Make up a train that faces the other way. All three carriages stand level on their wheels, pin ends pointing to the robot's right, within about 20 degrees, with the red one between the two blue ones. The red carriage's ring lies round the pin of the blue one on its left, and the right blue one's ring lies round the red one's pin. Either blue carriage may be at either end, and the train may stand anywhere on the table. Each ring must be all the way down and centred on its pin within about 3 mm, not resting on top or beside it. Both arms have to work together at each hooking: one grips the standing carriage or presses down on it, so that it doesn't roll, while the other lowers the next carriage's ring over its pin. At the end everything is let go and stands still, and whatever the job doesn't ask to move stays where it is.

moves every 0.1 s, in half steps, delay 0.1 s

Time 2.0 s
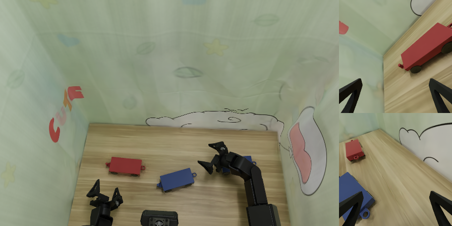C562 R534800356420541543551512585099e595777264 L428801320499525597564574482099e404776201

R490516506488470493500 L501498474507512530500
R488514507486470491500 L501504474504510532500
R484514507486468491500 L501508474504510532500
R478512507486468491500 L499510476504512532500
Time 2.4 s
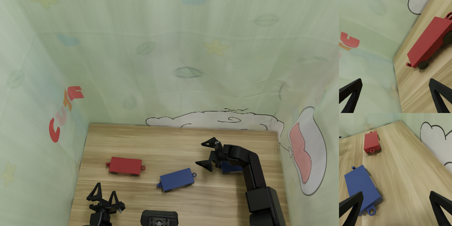C562 R529800355414546521532517593099e596772277 L428798316499518598547587484099e402773198

R470512509483470489500 L499514476502512532500
R454514504483468487500 L499512478502512532500
R450510504483468489500 L499512480499512530500
R450510502485470485500 L499512482500510532500
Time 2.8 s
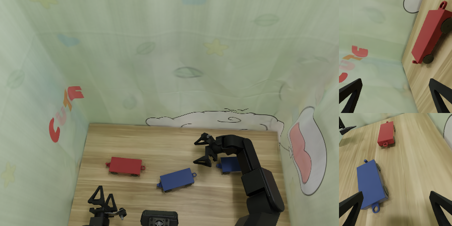C562 R523800355415553492506525597099e592761296 L428797313503512599522597487099e399770196

R450512504485472481500 L497510482502510534500
R442510499485470479500e436434589 L499512482500510532500
R436510503485472473500e422432590 L497512484498510534500
R436508501486476469500 L497508486498508532500
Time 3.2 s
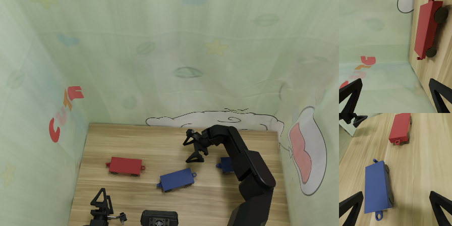C562 R512800355426560469490535593099e581750313 L428796310506510599497599490099e397767195

R430510499488480469500 L497506488499506530500
R452510494493486478500 L500502490499506520500
R450508498497492478500 L500502492499506516500
R444508501497494474500 L502498492499506524500
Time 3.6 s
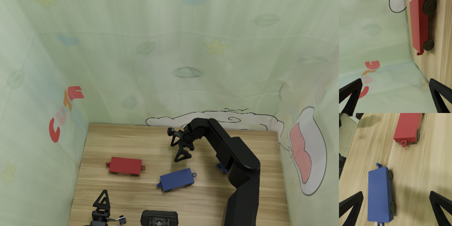C562 R500800355442569457486544589099e567741324 L428797309507511599479597490099e395766195

R430500495497490478500 L502498494499504522500
R412494492501494482500 L504490494501506520500
R424504494505500478500e443472521 L504492494501506522500
R429502487505498478500e443470519 L504492494501504522500
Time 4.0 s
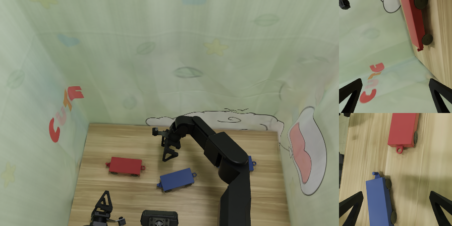C562 R487802355454577456493547588099e556738328 L427797308506512599463592491099e394765195

R451498490505494486500 L506494496499504512500
R439498485508494492500 L506492496499504512500
R439512489513502483500 L504492494499504520500
R421506482515500485500 L506494494499504520500
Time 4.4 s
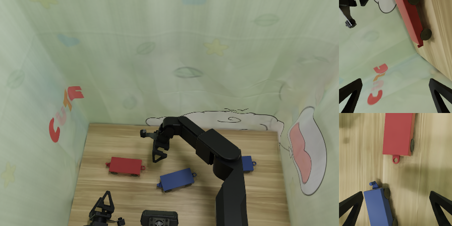C562 R478803355463584460501543590099e549735331 L427797308505514599452587490099e393764195

R437494477508494496500 L506494496501504512500
R441500479512496495500 L506494496501502512500
R443514491522504491500 L504494496499502518500
R429510477522500493500 L508492498499502514500
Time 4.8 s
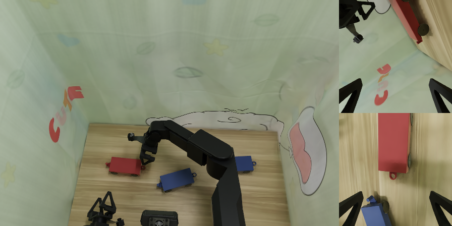C562 R467805354468590471507533594099e543734331 L427797308503515599441580490099e393764194

R416504466522496499500 L508490498500502508500
R426508468522496501500 L508492498
R447514473518498501500 L506496498
R463512480512498499500 L504496498
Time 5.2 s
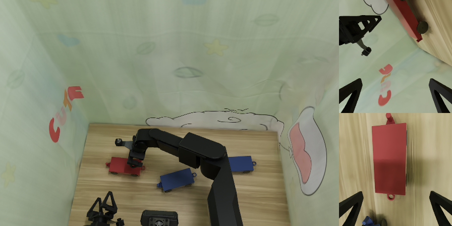C562 R454806352469594488510516598099e537734331 L427796308502515599438577490099e393764195

R467514474510496502500 L504496498
R469516477512496501500 L504498498
R471514473508496502500 L502500496
R473512477506498502500e488524491 L500500498
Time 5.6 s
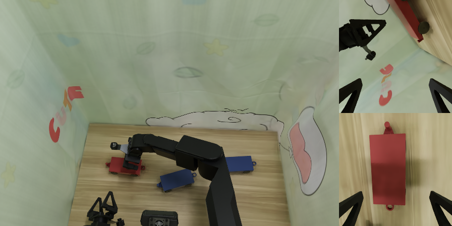C562 R449808351468595497511507599099e534735331 L428796308503515599438578490099e393764194

R475510479506498502500e490524490
R475510479504500504500
R473504481506498504500
R473504481506496504500
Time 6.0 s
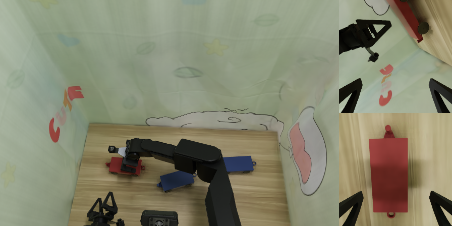C562 R447810350468595502512502599099e533738330 L428796307503515599437577490099e393764194

R479506481
R487506483
R491506486
R491506488
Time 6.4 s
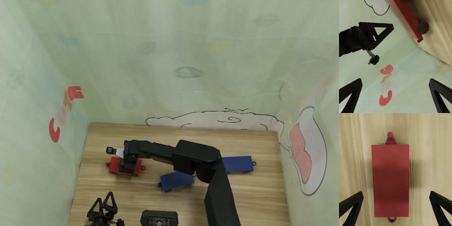C562 R445809349466594504511500599099e532738329 L428796307503515599437577490099e393764194

R491506488
R491506488
R494504490
R496502494
hold
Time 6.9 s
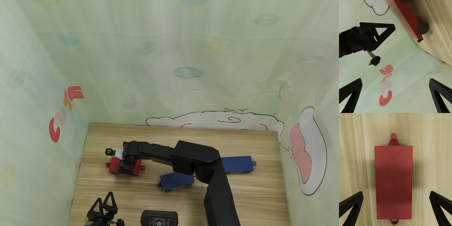C562 R444810348466594503510500600099e532739329 L428796307503515599437577490099e393764194

hold
R502530496
R506560494
R512560493
R514550503
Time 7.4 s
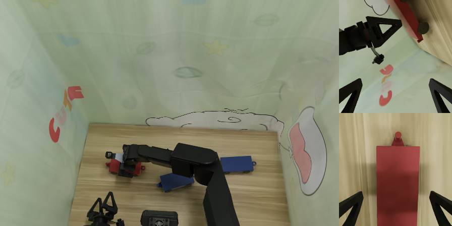C562 R443814346464593504508499600099e531741328 L428796307503515599437577490099e393764194

R509540514
R507536514
R508536506e493524488
R508524508e498520490
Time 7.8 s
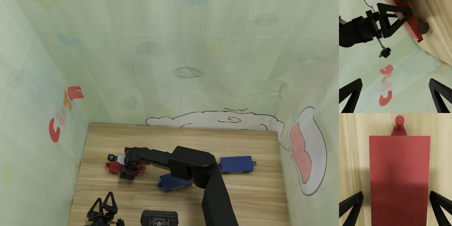C562 R444824346466594504508499600099e529745326 L428796307503515599437577490099e393764194

R504512508
R503500514
R501498512
R501498512500502500460
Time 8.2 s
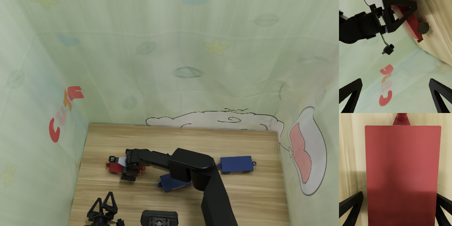C562 R444827345466594503509500600099e528748325 L428796307503515599437577490099e393764194

R503498512500502500460
R505498512502502500466
R504498510502502500478
R504498510500502500478
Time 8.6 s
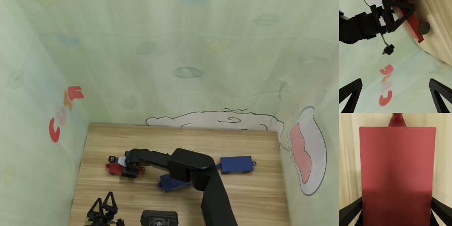C562 R444827345466594503508500600072e528748325 L428796307503515599437577490099e393764194

R504498508500502500478
R502488506
R502478502
R500458498
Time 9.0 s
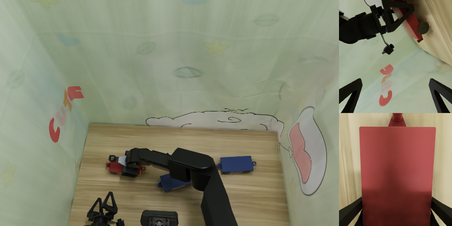C562 R444826346467594503509500600072e528747325 L428796307503515599437577490099e393764194

R500438502
R506452510
R513480511e520500503
R514502503e516508497
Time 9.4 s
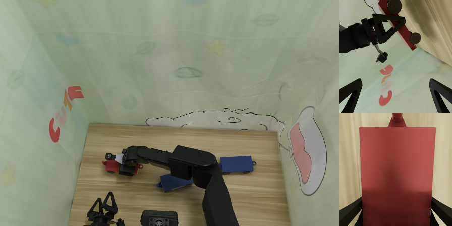C562 R442818346466594503509500600072e530745327 L428796307503515599437577490099e393764194

R512502503
R514508497
R514506499
R512506499
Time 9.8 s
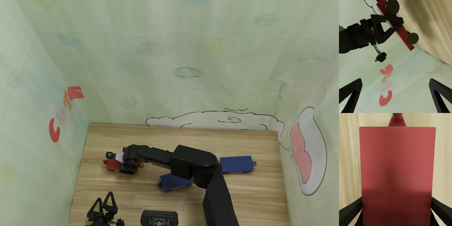C562 R443817347466594504509499600072e531745327 L428796307503515599437577490099e393764194

R504502498
hold
hold
hold
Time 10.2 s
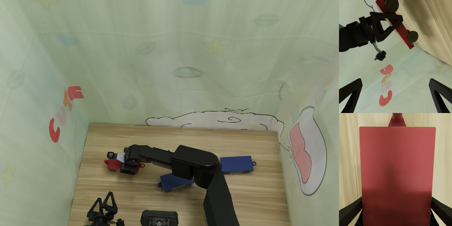C562 R444817347466594504510499600072e531745327 L428796307503515599437577490099e393764194

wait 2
R504500500500498500490 L520506505496502498500
R510498502500494500490 L541512512490504494500
R532492506502486500490 L567514519484508491500
R551484514502478500490 L575506526483508489500
